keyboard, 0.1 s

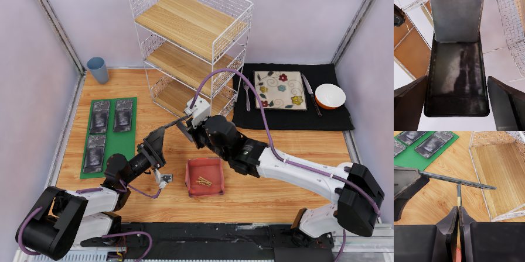R -38 729 442, -62 32 72, 75 -5 66, 2. L -136 785 450, 74 2 67, -30 90 30, 75. Camera 971, -2 86 51, 100 2 0

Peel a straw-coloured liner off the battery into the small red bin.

R> x2 L> x40
